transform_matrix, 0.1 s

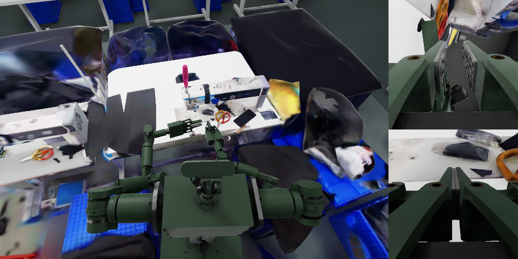R 629 -74 15, 92 14 -37, 16 -99 0, 0. L 599 -11 66, 34 -93 -10, 28 0 96, 20. Camera -188 42 1182, 55 -1 -83, -3 -100 -1
right matrix: 0.365 0.155 0.918 0.629 0.057 -0.988 0.144 -0.074 0.929 -0.001 -0.370 0.015; gripper: 0.000
left matrix: 0.897 0.281 0.341 0.599 0.356 -0.003 -0.935 -0.011 -0.262 0.960 -0.103 0.066; gripper: 0.020

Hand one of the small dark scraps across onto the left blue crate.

right matrix: 0.350 0.316 0.882 0.627 0.116 -0.949 0.294 -0.078 0.929 0.000 -0.369 0.012
left matrix: 0.898 0.281 0.339 0.599 0.354 -0.004 -0.935 -0.011 -0.261 0.960 -0.103 0.067; gripper: 0.019
